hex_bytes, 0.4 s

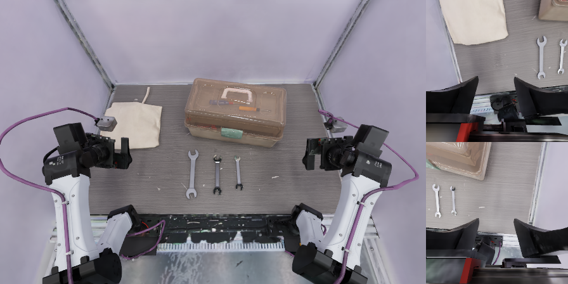R 352 650 302, -6 76 65, 100 1 8, 90. L -346 653 314, 8 77 64, 99 0 -13, 90. Camera 864, -1 87 49, 100 1 0

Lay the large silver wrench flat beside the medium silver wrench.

7FF7F880080080080001A8077FE7FD7FB8067FE00B
